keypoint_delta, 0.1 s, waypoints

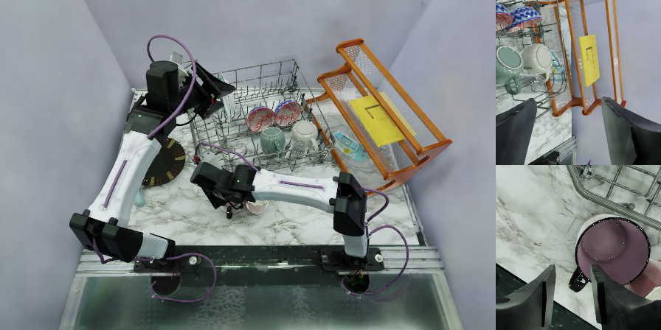R -87 805 345, -36 82 45, 78 0 63, 36. L -60 552 530, 57 32 75, 48 -88 2, 65. Camera 948, 1 87 49, 100 -1 0

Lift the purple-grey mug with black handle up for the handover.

R500500503496499500505500504 L497521494509511494512521475
